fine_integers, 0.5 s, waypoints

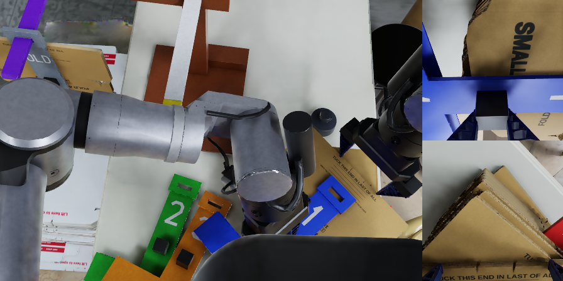R 356 -241 130, -4 5 -100, -76 -65 0, 94. L 218 -87 143, -27 -23 -94, 66 -75 -1, 26. Camera 121 38 891, 36 1 -93, 3 -100 0
35552,-24150,12959,-28240,12993,935,9423,21761,-8687,14323,27817,10607,-5100,2594

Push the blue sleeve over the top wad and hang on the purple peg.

32619,-20886,12697,-28290,12729,1235,9497,22139,-9029,14462,27793,10577,-5066,888
